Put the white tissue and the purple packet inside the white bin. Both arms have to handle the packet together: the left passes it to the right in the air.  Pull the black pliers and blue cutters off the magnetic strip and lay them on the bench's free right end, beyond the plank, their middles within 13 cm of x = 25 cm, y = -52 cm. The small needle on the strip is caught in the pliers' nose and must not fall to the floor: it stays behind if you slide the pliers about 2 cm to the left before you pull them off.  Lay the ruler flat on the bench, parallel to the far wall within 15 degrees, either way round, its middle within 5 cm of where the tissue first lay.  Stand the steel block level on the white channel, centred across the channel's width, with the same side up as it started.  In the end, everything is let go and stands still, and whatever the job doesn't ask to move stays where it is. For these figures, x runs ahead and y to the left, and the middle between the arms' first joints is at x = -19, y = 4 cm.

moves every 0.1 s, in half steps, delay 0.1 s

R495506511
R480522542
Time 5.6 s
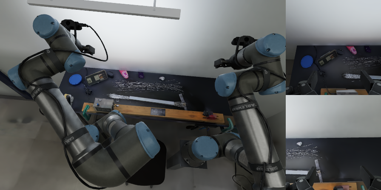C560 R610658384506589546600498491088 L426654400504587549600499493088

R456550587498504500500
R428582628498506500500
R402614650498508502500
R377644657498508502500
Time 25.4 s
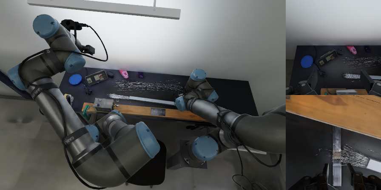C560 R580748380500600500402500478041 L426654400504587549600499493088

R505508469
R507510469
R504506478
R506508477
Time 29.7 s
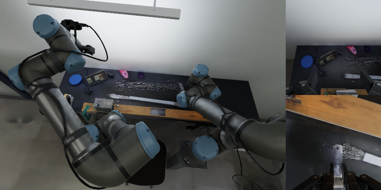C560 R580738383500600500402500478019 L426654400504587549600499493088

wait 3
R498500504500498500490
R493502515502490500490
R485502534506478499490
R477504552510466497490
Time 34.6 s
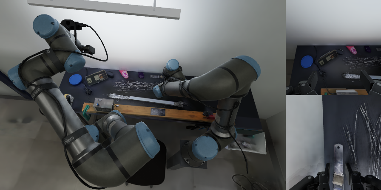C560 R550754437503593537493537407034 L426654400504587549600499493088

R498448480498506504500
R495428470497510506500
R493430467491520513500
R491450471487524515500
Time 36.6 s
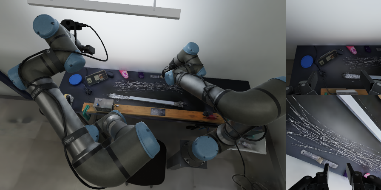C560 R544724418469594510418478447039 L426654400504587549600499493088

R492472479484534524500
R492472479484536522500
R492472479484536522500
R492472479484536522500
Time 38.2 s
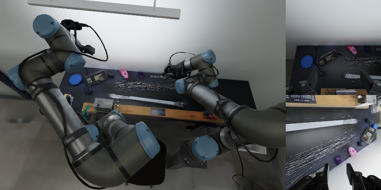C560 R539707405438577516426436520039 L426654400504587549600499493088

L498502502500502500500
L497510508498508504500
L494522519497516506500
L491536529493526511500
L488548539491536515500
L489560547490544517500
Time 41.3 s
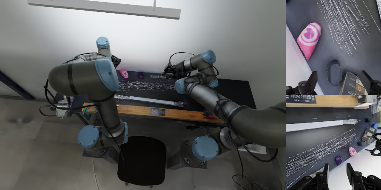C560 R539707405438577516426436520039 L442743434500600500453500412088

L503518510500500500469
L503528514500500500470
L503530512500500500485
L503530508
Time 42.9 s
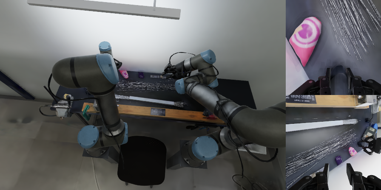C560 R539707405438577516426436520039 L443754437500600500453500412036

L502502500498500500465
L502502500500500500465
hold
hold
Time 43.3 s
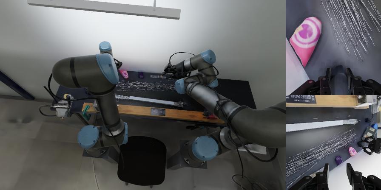C560 R539707405438577516426436520039 L443754437500600500453500412036

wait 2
L500490498
L500478498
L509452485
L516432476
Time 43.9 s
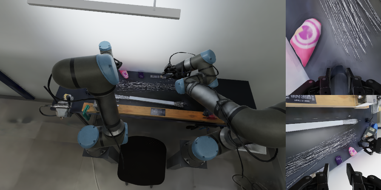C560 R539707405438577516426436520039 L443752436500600500452500412036

L525422465
L525424465
L516452478
L507476491
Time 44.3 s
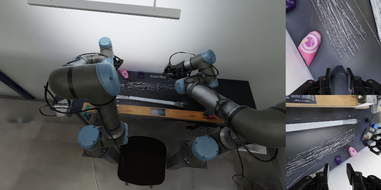C560 R539707405438577516426436520039 L447739431500600500452500412036

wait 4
L508498497
L527500489500496500490
L558502474500490500490
L586506459500486500490
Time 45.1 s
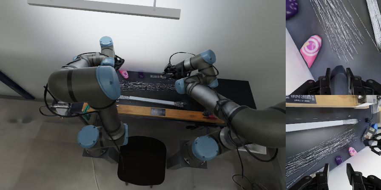C560 R539707405438577516426436520039 L451738429500600500454500411036

L609506443500484500490
L622506430500482500490
L629506417500478500490
L630508407500478500490
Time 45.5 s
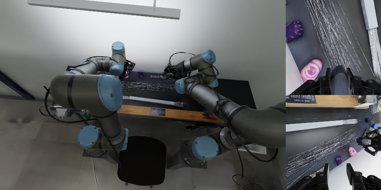C560 R539707405438577516426436520039 L467739421500600500462500408036

L625510397500476500490
L612510395500478500490
L598510396500478500490
L581508404500482500490
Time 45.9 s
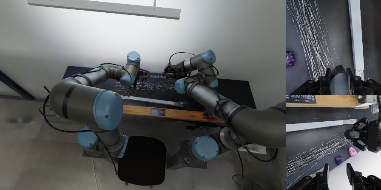C560 R539707405438577516426436520039 L492741401500600500477500403036

L564508415500484500490
L546506435502488500490
L528504459500492500490
L512502481
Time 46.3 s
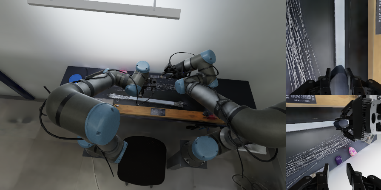C560 R539707405438577516426436520039 L503742386500600500486500401036

L501500494
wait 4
L500512500
L500522500
L500530502
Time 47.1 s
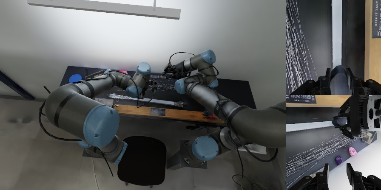C560 R539707405438577516426436520039 L504742385500600500487500401036

L500530500
L500526500
L500520500
L500514500
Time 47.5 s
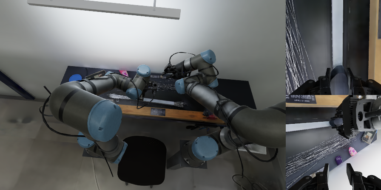C560 R539707405438577516426436520039 L504748385500600500487500401036

L500510500
L500508500
L500506500
L500504500500500500521
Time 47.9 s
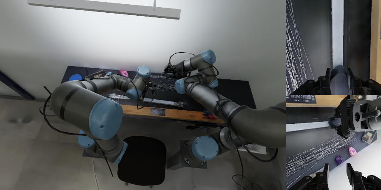C560 R539707405438577516426436520039 L504749385500600500487500401036

L500502500500500500521
L500502500500500500521
L500502500500500500514
hold
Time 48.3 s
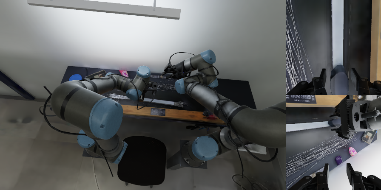C560 R539707405438577516426436520039 L504749385500600500487500401056

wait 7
L500488500
L500476500
L498430504500502500500
L497396510502504500500
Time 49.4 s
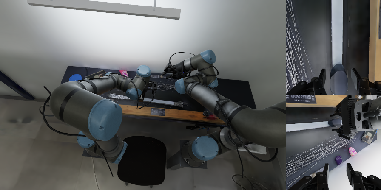C560 R539707405438577516426436520039 L504747385500600499487499401056

L486376538502518500514
L476388561502530500514
L479432550500524500514
L492470521500510500500
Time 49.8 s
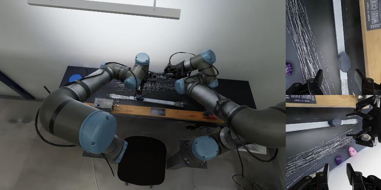C560 R539707405438577516426436520039 L501728391500600500476500403070

hold
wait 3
L500500504
L501502512502508500500
L502504524502516500500
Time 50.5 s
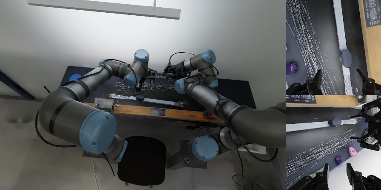C560 R539707405438577516426436520039 L501726393500600500473500404071

L504506536502526500500
L503510548502532500500
L503514556504538500500
L504518564506544499500
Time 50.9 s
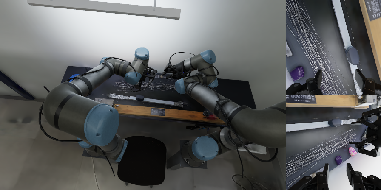C560 R539707405438577516426436520039 L502727399500600501458501409071

L503520570506548501500
L501522574506552501500
L500524578506554503500
L500528578506556503500
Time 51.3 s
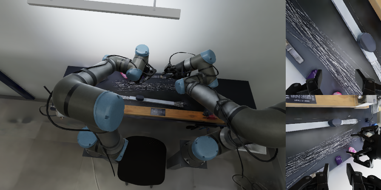C560 R539707405438577516426436520039 L502731411500600505432504426071

L500530580507556505500
L498532579507556505500
L495532577507554505500
L495532571505552506500
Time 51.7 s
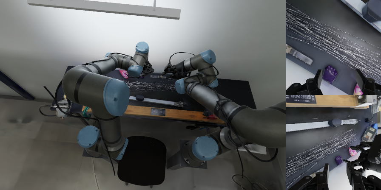C560 R539707405438577516426436520039 L502736426500600509411504455071

L494532565505548506500
L494530559505544506500
L493526551504536504500
L494520543504530504500
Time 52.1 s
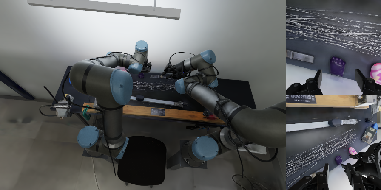C560 R539707405438577516426436520039 L502741436500599512402502480071

L495516531504522504500
L496512518502514502500
L497506508
L498502504
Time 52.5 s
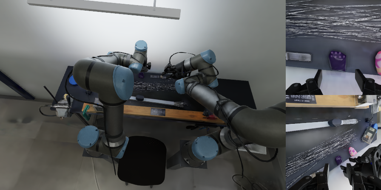C560 R539707405438577516426436520039 L501744442499599514400500496071

hold
hold
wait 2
L500510502500500500488
L502522504500498500488
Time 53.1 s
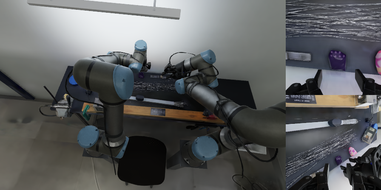C560 R539707405438577516426436520039 L501745442500599514400500496070

L503530506500498500489
L502532502
L500532500
L500532500
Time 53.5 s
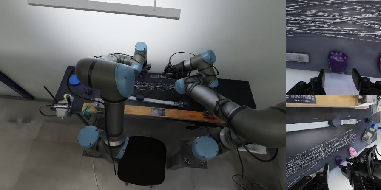C560 R539707405438577516426436520039 L501750443500599514400500495059

L500532500
L502530500
L500524498
L500518498
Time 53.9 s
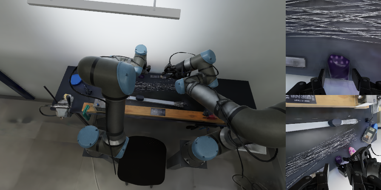C560 R539707405438577516426436520039 L501755443500599514400500495059

L500512498
L502508500
hold
hold
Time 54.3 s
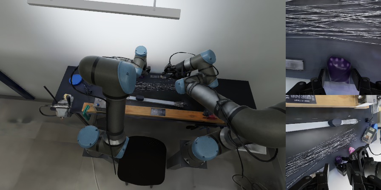C560 R539707405438577516426436520039 L501757443500599514400500495059

L500500500502500500460
L500500500502500500460
L500500498500500500460
L500498498500500502460
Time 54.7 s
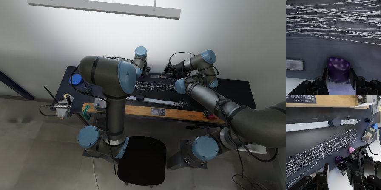C560 R539707405438577516426436520039 L501757443500599514400501495046

L500498500500500500460
L500498500500500500460
hold
hold
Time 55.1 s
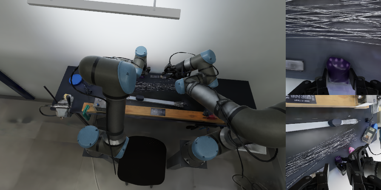C560 R539707405438577516426436520039 L501757443500599514400500495046

hold
hold
L500488502
L500476502
L505446489
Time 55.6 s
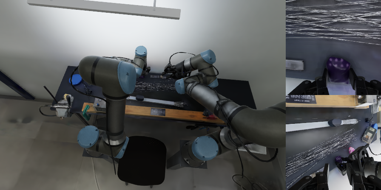C560 R539707405438577516426436520039 L501756443500599514400500495046

L512426477
L521414464
L526418461
L530422457
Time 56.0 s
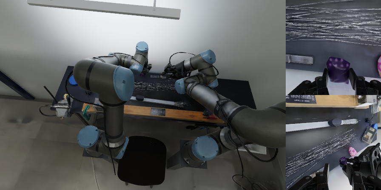C560 R539707405438577516426436520039 L503744439499599514400500495046

L532422457
L521452470
L511478487
hold
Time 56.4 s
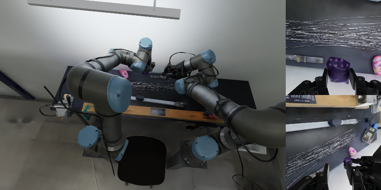C560 R539707405438577516426436520039 L508732432500599514400500495046

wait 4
L502504496500496498490
L507504489495488492490
L516506476490476483490
L525504465484464475490
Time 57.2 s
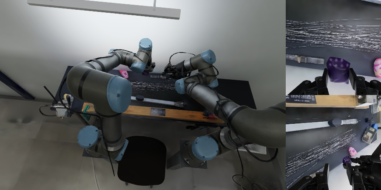C560 R539707405438577516426436520039 L508732432501599513400501493046

L532502457479454470490
L537498450472444465490
L543490446468438461490
L547482445462434462490
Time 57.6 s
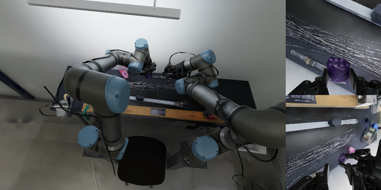C560 R539707405438577516426436520039 L515733423519598501410518461046

L549476445458432462490
L547468449454432464490
L544464454453434466490
L540458462453442470490
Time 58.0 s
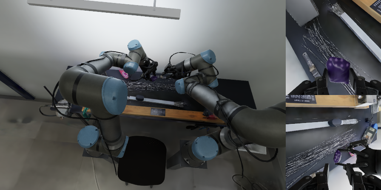C560 R539707405438577516426436520039 L524729414543589489440520423046

L533460469457450474490
L528462477464458477490
L521470484472468483490
L513480491481480490490
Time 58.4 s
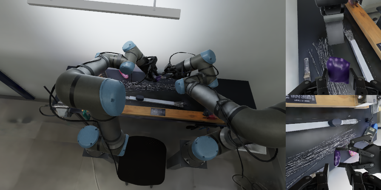C560 R539707405438577516426436520039 L530722408561577484468505405046

L504490496491492495490
hold
hold
hold
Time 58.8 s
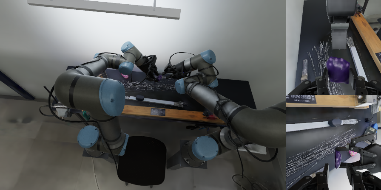C560 R539707405438577516426436520039 L531720407565574483474500403046

hold
L508490497
L516482496
L518482494
L518482496
L520480494
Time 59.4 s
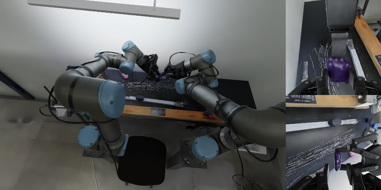C560 R539707405438577516426436520039 L533718407565574483474500403046

L523474494
L518480494
L518480496
L518478496
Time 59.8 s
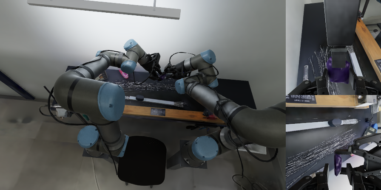C560 R539707405438577516426436520039 L536714406565574483474500403046

L522474496
L520474494
L522476494
L516480494
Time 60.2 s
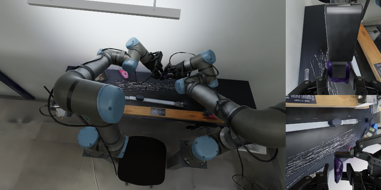C560 R539707405438577516426436520039 L539710405565574483474500403046

L512486497
L506492499
L504496500
R500500500500500500461
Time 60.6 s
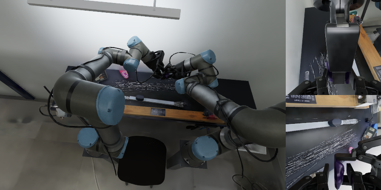C560 R539707405438577516426436520039 L541708405565574483474500403046

R500500500500500500461
R500500500500500500461
R500500500500500500476
R498496500502498502490
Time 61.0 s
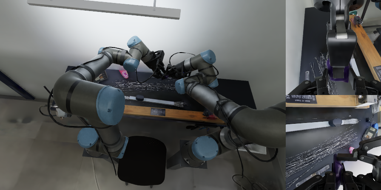C560 R539708405438577516426436520010 L541708405565574483474500403046

R498496500502498502491
R498496500502498502491
R498498500500500500491
hold
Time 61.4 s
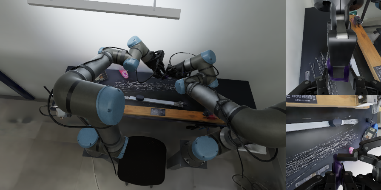C560 R539708405438577516426436519010 L541708405565574483474500403046

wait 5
L502500500500500500516
L502500500500500500516
L502500498500500500516
L502500500500500500511
